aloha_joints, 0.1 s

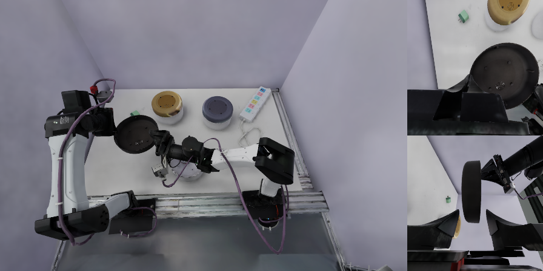R joints 67 99 55 44 -6 -88, 222 172 249, 30 95 -1, 2 0 100, 71. L joints 8 68 83 -68 8 9, 261 322 272, 62 -6 -79, -8 -100 2, 2. Camera -135 6 857, 51 -5 -86, -8 -100 2
[0.132, 1.186, 1.454, -1.191, 0.136, 0.163, 0.02, 1.172, 1.736, 0.955, 0.771, -0.100, -1.544, 0.82]

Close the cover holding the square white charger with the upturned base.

[0.132, 1.186, 1.454, -1.191, 0.136, 0.163, 0.00, 1.172, 1.739, 0.960, 0.755, -0.087, -1.545, 0.81]
